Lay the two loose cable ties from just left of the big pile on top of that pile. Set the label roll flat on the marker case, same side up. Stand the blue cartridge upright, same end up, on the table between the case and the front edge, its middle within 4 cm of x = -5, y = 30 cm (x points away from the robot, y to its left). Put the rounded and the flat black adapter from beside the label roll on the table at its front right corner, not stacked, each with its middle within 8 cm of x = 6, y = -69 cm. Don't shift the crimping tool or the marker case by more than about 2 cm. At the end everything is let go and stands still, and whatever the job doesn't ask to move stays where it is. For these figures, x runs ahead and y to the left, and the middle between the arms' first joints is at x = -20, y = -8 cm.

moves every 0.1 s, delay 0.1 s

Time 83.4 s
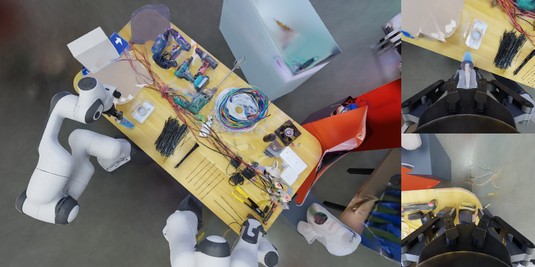C582 R583840144500600500430500429058e511690160 L392782313495599484594500466045e357720210

R497451500 L499453500
R497462500 L499462501
R498473499 L499471500
R498489499 L499488500
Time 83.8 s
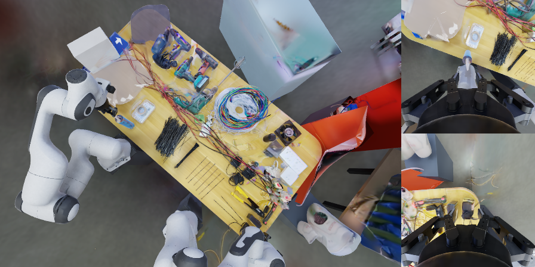C582 R583822144501600501430501429058e493686154 L392764313495599484594500466045e359717212

R499496500 L499497500
L499502500
hold
hold
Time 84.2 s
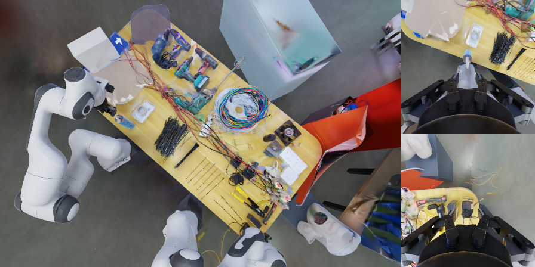C582 R583820144500600501430501429058e490685153 L392762312494598483594500466045e359717212

hold
hold
hold
hold
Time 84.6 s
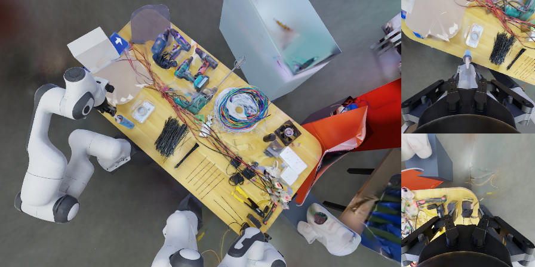C582 R583820144500600500430500429058e490685153 L392762312494598483594500466045e359717212

hold
hold
hold
hold
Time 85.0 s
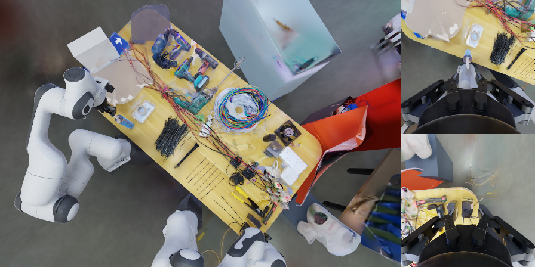C582 R583820144500600500430500429058e490685153 L392762312494598483594500466045e359717212

hold
hold
hold
hold
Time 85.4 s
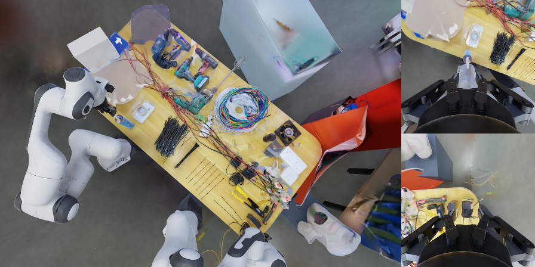C582 R583820144500600500430500429058e490685153 L392762312494598483594500466045e359717212

done
